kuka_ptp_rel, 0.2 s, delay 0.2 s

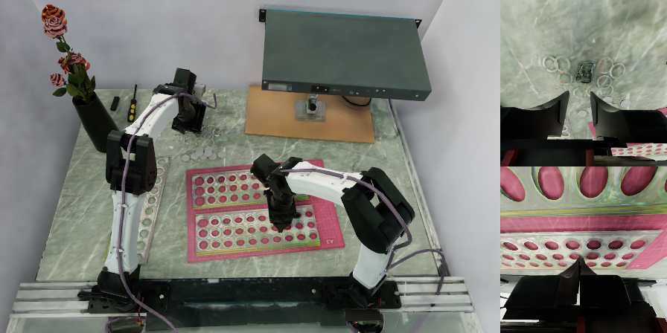R joints 43 103 63 -50 0 38, 191 -102 20, 0 0 -100, 8 -100 0, 0. L joints -14 139 122 -49 -1 0, 527 179 36, 41 -9 -91, -23 -97 -1, 44. Camera -170 6 949, 52 -2 -85, -2 -100 1

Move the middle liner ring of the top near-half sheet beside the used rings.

L: PTP_REL {A1 -0.96, A2 -4.30, A3 -5.83, A4 -0.53, A5 -0.04, A6 -0.19}
L: GRIP(44.8)
